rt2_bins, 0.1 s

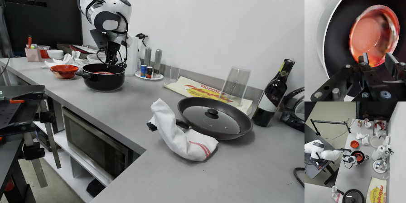R 488 353 148, -11 47 -88, -20 85 48, 33. Camera 332 -534 360, 42 80 -43, 90 -41 12

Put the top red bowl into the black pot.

0 129 124 143 128 128 129 40
